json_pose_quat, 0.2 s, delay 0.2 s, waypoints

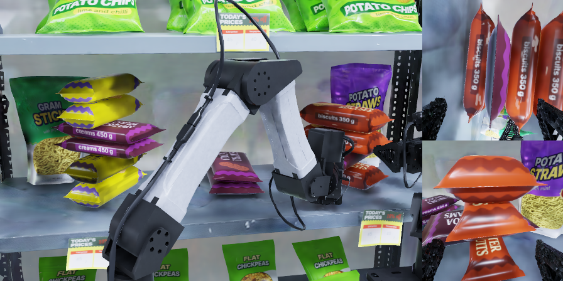R 384 -367 120, 91 42 -1, 42 -91 -1, 94. L 382 -219 79, 87 -47 -16, 14 -6 99, 94. Camera -570 212 396, 96 -16 -24, -16 -99 0
{"right": {"position": [0.384, -0.367, 0.120], "rotation": [0.156, -0.693, -0.152, -0.687], "gripper": 0.094}, "left": {"position": [0.382, -0.219, 0.079], "rotation": [0.560, 0.651, 0.393, 0.328], "gripper": 0.094}}

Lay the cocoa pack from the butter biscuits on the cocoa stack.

{"right": {"position": [0.407, -0.356, 0.113], "rotation": [0.145, -0.697, -0.144, -0.687]}, "left": {"position": [0.396, -0.226, 0.074], "rotation": [0.556, 0.658, 0.390, 0.326]}}
